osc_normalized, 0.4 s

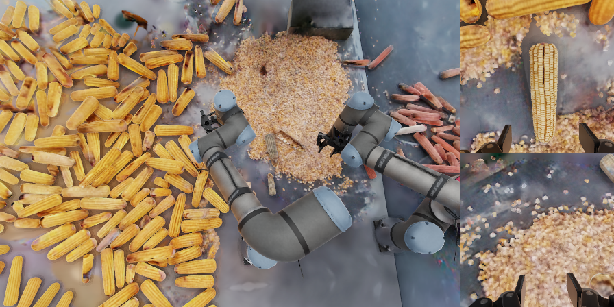R 381 -31 112, -36 16 -92, 46 89 -3, 50. L 513 401 132, 0 0 -100, 96 28 0, 76. Camera 124 416 1240, 25 -2 -97, -8 -100 0

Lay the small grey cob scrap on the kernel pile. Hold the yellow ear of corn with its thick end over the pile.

[-0.191, 0.660, -0.038, 0.042, 0.095, 0.358, -0.15, 0.000, 0.000, 0.000, 0.000, 0.000, 0.000, -0.73]
